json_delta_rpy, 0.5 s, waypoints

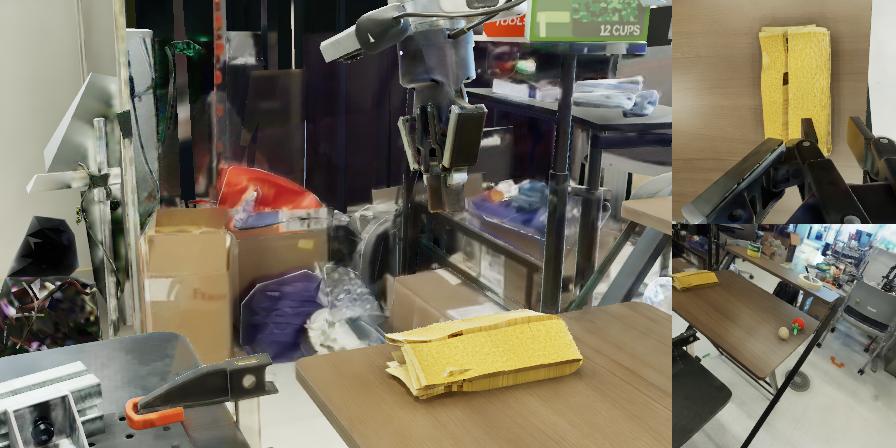R 591 320 165, 0 -23 -97, 1 97 -23, 29. Camera 212 -397 376, 33 90 -28, 94 -34 0

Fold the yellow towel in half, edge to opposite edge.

{"done": true}
